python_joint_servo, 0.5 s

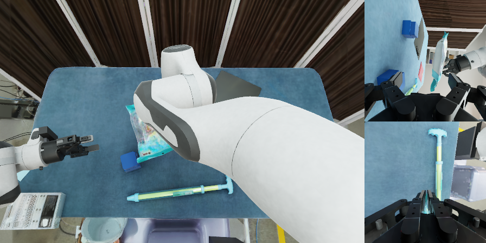R joints 19 14 7 -117 5 106 60, 412 -26 178, -44 -8 -89, -89 -13 45, 6. L joints 42 23 -1 -138 -67 93 26, 406 295 147, 33 -93 -16, 8 -14 99, 83. Camera 223 -23 831, 38 1 -92, 5 -100 1
right.servo_j([0.326, 0.249, 0.124, -2.050, 0.087, 1.848, 1.049])
right.gripper.move(0.006)
left.servo_j([0.732, 0.404, -0.024, -2.417, -1.162, 1.616, 0.448])
left.gripper.move(0.083)

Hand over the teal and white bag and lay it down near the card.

right.gripper.move(0.000)
left.servo_j([0.684, 0.397, -0.112, -2.489, -1.357, 1.602, 0.523])
left.gripper.move(0.085)
